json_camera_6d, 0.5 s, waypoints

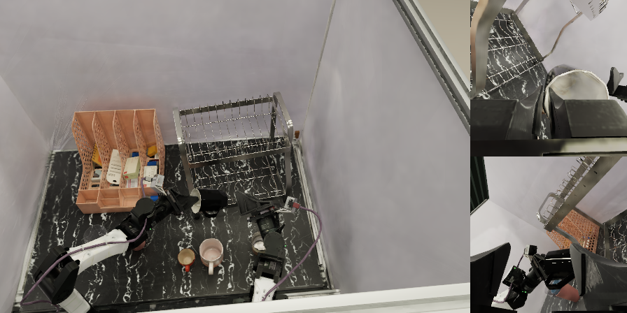R 31 120 1184, -31 -91 29, 34 18 92, 89. L -144 143 1309, 69 -55 47, 51 -8 -85, 6. Camera 1419, 0 -57 -82
{"right": {"position": [0.031, 0.120, 1.184], "rotation": [0.887, -0.386, -0.253, 0.340, 0.176, 0.924], "gripper": 0.089}, "left": {"position": [-0.144, 0.143, 1.309], "rotation": [-0.506, -0.833, -0.225, 0.513, -0.080, -0.855], "gripper": 0.006}}

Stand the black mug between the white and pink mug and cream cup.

{"right": {"position": [0.077, 0.117, 1.191], "rotation": [0.794, -0.394, -0.462, 0.588, 0.308, 0.748], "gripper": 0.089}, "left": {"position": [-0.107, 0.163, 1.302], "rotation": [-0.127, -0.940, -0.317, 0.691, 0.145, -0.708], "gripper": 0.000}}
